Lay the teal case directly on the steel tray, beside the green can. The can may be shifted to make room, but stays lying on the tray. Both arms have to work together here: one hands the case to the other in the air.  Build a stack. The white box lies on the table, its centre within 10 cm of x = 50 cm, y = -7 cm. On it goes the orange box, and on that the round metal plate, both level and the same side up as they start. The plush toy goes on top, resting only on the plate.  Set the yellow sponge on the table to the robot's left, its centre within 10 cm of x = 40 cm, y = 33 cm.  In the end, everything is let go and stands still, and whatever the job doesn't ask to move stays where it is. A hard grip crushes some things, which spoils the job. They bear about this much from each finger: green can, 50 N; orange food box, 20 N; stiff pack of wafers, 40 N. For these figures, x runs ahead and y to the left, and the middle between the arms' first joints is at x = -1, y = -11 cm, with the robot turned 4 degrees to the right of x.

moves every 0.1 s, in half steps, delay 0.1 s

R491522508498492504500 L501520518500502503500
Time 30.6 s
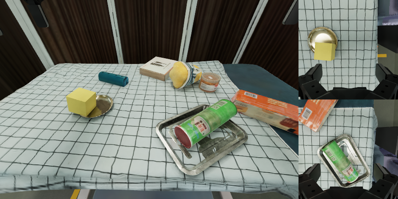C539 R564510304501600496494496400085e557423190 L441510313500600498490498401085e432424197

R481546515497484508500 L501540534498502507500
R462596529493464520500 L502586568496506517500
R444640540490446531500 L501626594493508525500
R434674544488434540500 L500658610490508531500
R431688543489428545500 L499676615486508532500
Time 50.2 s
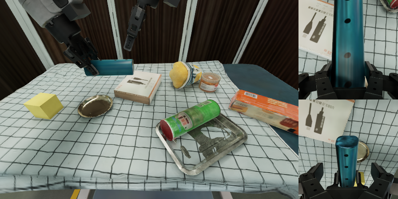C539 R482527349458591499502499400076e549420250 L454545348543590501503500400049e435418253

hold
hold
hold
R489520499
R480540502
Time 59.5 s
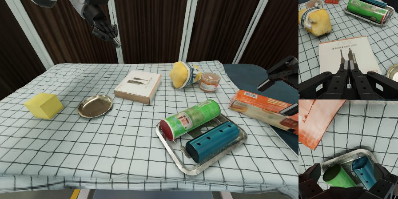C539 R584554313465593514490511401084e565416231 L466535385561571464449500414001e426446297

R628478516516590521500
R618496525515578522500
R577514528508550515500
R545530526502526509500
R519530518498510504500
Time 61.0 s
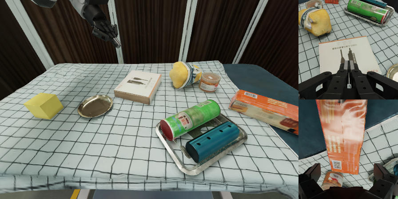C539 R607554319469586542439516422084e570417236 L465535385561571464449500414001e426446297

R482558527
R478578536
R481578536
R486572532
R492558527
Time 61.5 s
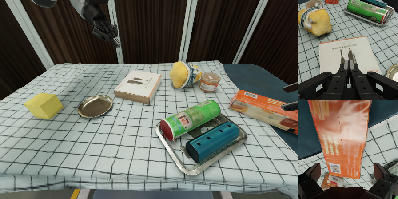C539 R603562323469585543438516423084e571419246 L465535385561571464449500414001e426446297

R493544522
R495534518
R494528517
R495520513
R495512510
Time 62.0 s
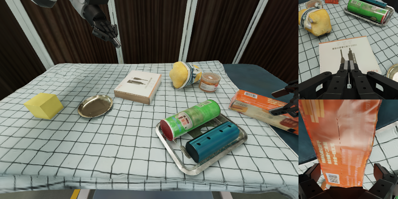C539 R602569326469585542439516423084e572422255 L465535385561571464449500414001e426446297

R499508511
R505504514
R508502517
R509502519
R506506516496500504500
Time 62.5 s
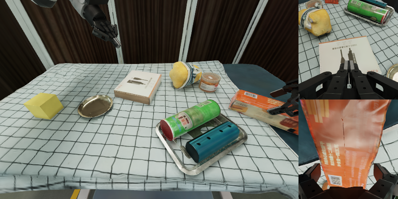C539 R603570328469585542439516422084e573423257 L465535385561571464449500414001e426446297

R505508512490500507500
R504510510484500512500
R501510510482500516500
R504510510481502517500
R505510509481502517500
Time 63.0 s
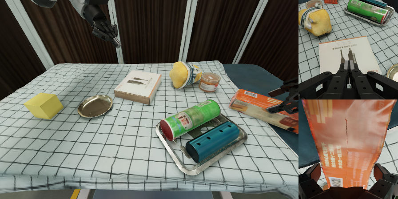C539 R603571330467587537439511421084e573425260 L466535385561570464449500414001e426446297

R505512506484502515500
R504516504488502511500
R503520500491502508500
R501524499493502507500
R501524499493502507500
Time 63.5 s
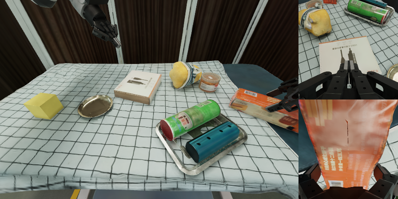C539 R604572331463587533439504421084e574426263 L466535385561570464449500414001e426446297

R503528500494502505500
R503526500494502505500
R503524500494502505500
R503522500494502505500
R503520500496502504500
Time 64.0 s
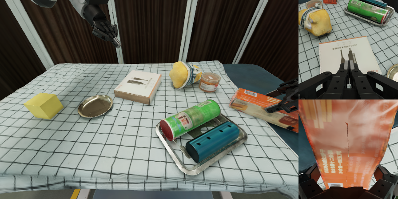C539 R604574331462587532439503421084e575427264 L466535385561570464449500414001e426446297

R503518500496502504500
R503518500496502504500
R503518500496502504500
R503516500
R503516500
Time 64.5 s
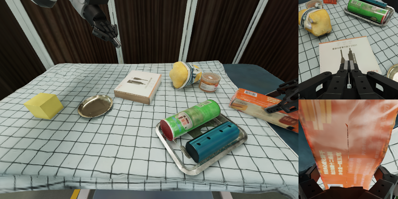C539 R604574331461586532439502421084e575427265 L466535385561570464449500414001e426446297

R503514500
R503500500
R503484500
R503460500
R501436499
R499400499
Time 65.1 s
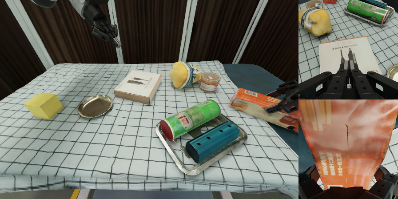C539 R605574331461587531439501421084e575427264 L466535385561570464449500414001e426446297

R496368498
R490372495
R484388488503502506500
R477424480501502504500
R476454476
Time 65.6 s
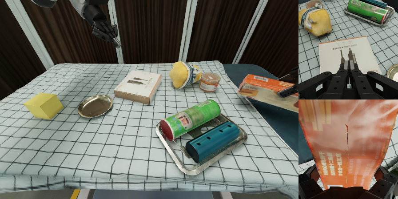C539 R607558334462587531438502421084e573422254 L466535385561570464449500414001e426446297

R476474476
R478482479
R481482482
R484480485
R485480489
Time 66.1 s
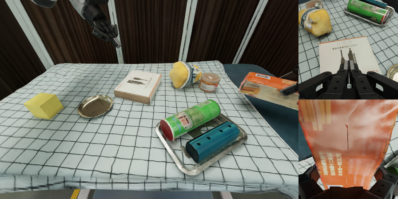C539 R606556332462587531438501421084e572420250 L466535385561570464449500414001e426446297

R488482492
R493488495
R497496497
hold
R503504500
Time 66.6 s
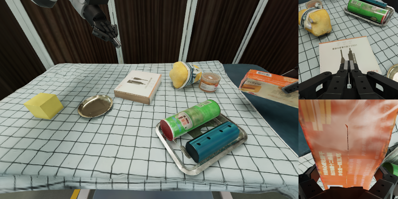C539 R604553331461587531438500422084e571419246 L466535385561570464449500414001e426446297

R503506503
R503504503
R503504503
R503504503
R503504503
R503504503
R503504503
R503504503
R504502504
R504500504
R504500504
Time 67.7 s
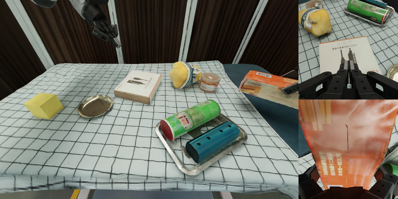C539 R604554330461587531438500422084e572419247 L466535385561570464449500414001e426446297

hold
hold
hold
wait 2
R490478504
R481456506
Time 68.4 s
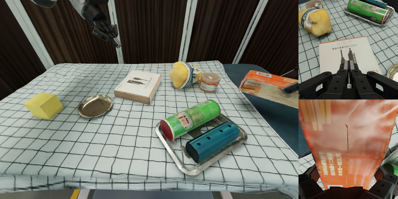C539 R605554331461587531438500421084e571419247 L466535385561570464449500414001e426446297

R441432518501498501500
R402412532
R363414543501498501500
R339424543
R333444539501498499500
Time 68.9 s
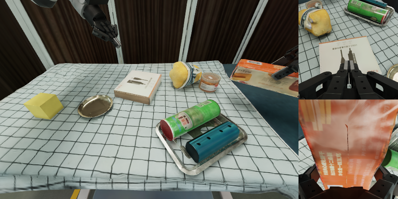C539 R592544338459587529440499420084e568417241 L466535385561570464449500414001e426446297

R338460536
R345474535502500496500
R348482538
R349488542503502497500
R351490547504502499500
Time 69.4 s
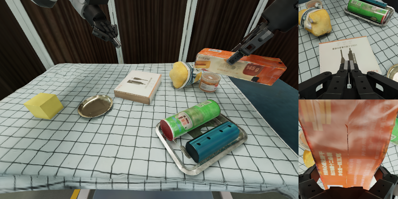C539 R561537347458587526444498417084e562416238 L466535385561570464449500414001e426446297

R350494552
R351500559503502500500
R351508565
R351516568503502500500
R351522571
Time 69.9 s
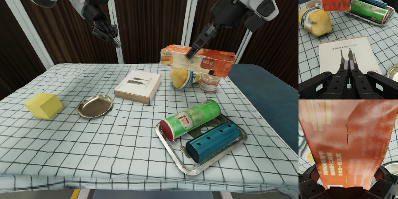C539 R531536354458587525447499415084e557417243 L466535385561570464449500414001e426446297

R351526574503502500500
R351532574
R351538576503502500500
R355548575
R356558574
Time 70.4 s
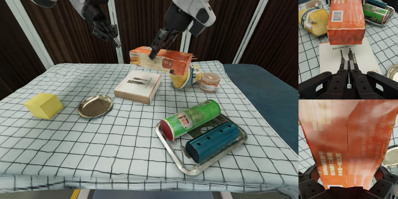C539 R502540364457587524450499414084e549423256 L466535385561570464449500414001e426446297

R378570568504504499500 L516512485
R395578560 L531522472
R434570549 L539530462
R463558539 L540530455
R486532532503504500500 L527520462
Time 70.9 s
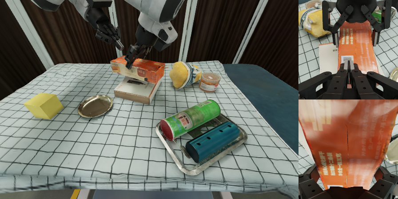C539 R482553371457587523451499413084e540432270 L469538384562570464449501414001e426446297

R495510524504504502500 L513506469
R498494518506504500500 L503496476
R501490516506504500500 L498490480
R501490513506504500500 L497490481
R502492511506504500500 L497492481
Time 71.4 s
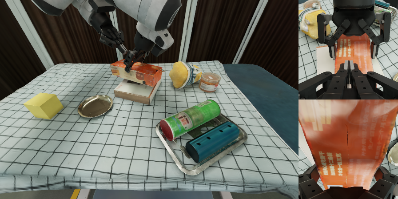C539 R480556373457587523450499413084e539435274 L472540382562570464449500414001e427445296

R501494507 L497496484
R500496503 L498502491
L500504497
L501506501
L503504503
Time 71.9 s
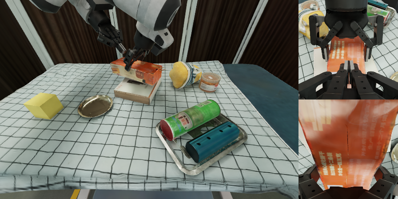C539 R480555375457587526449501414084e539435274 L471539379561571464449500414001e428442294

R502502496 L503502506
R502502496 L503502506
R502502496 L500502506
R502502496 L500502506
L500502506
L500502506
L501502504
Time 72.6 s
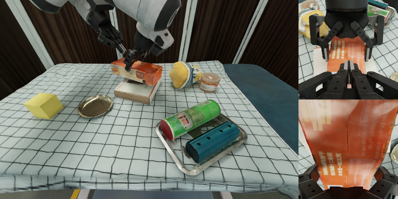C539 R480556375458587526449501414084e539435274 L472539379561571464449500414001e428442294

L501502504
L501502504
R500506500 L513512499
R500514500 L524522491
R500522500 L538538482
R500528500 L548550473
R500530503 L550560466
R500528503 L547564463
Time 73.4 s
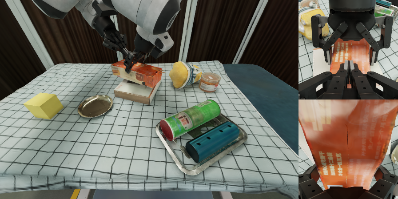C539 R480558374458587526447500415084e539436275 L477544378561571464449500414001e430443295

R500520506503494500500 L533554468
R498510507503494500500 L521544473
R498504507503494500500 L509532481
R497500508503494500500 L503524486
R497500508503494500500 L502522487
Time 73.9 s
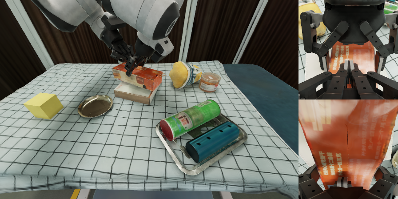C539 R481561373458587525447499415084e539437277 L482553375561570464449500414001e431445297

R495496510503494500500 L502524490
R495496510 L502522490
R495494510 L502520490
R495484510 L501516489
R494476508 L502516487
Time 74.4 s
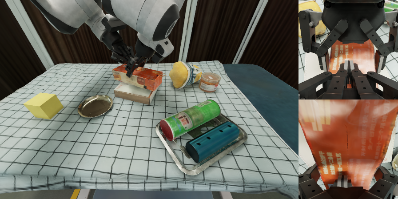C539 R481562373458587525450501414084e539438277 L482555375561570464450500414001e431446297

R495464507 L502514487
R497454506 L501514486
R496444504 L502512485
R497436503 L502512485
R497428503 L501512483
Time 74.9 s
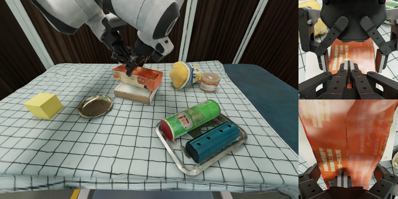C539 R481561374457587525450500413084e539437276 L482555376562571465450501413001e431446297

R497424503 L499514484
R499418501 L498514483
R505430490 L498508489
R532444482493492490500 L498504489
R555452480492484483500 L498504489
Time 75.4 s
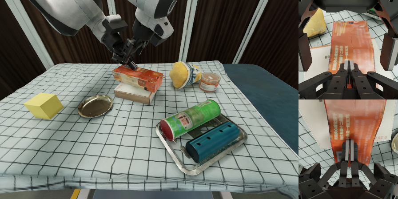C539 R479546378455585528451503413084e541433272 L482556375562571465450501413001e431446297

R608464497493458471500 L498504489
R649474513492438461500 L498504489
R676488530492418459500 L498490491
R688500543491408457500 L498474491
R680516547489402461500 L480452499494500505499
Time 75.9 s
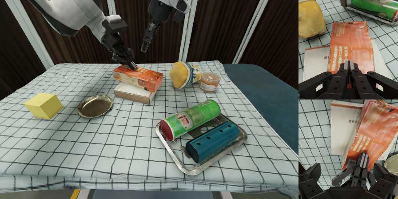C539 R498537381463592514484509402084e547430270 L482556375562570465450501413001e431446297

R667530553485398465500 L466428507490498509499
R659544556480396469500 L419420512469488525499
R657552563477394475500 L377416522454478542499
R664564567474396480500 L350440523442468555519
R667570570472398485500 L345468522436464564519
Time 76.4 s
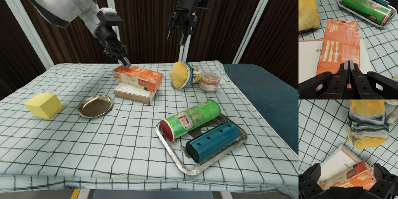C539 R530536390479597489549501413084e554440282 L472550374556571458455483412002e430446297

R625562554478428488500 L393486522454472547516
R605570550481444491500 L404516517452472552508
R591572541482450492500 L406532513449472557500
R568570522486464491500 L394550502444468570500
R550570511489480491500 L385562499444466575500
